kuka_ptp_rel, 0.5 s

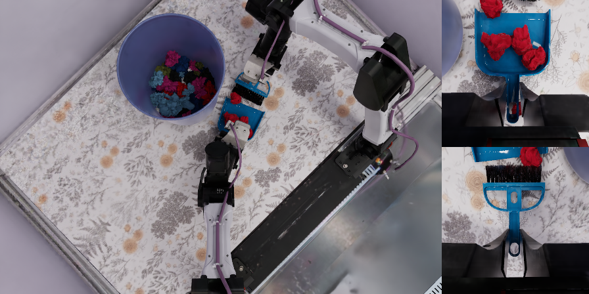R joints 2 122 102 -78 -26 -108, 386 -244 75, -14 43 -89, 95 32 0, 18. L joints -43 105 55 4 16 16, 291 -17 26, 30 -66 -69, -91 -41 0, 21. Camera 271 37 970, 3 -3 -100, -70 -72 0

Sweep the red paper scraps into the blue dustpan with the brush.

R: PTP_REL {A1 4.56, A2 -3.29, A3 -5.97, A4 4.56, A5 -0.45, A6 4.68}
R: GRIP(0.0)
L: PTP_REL {A1 -0.08, A2 -0.02, A3 0.13, A4 -0.16, A5 -0.06, A6 -0.05}
L: GRIP(0.0)
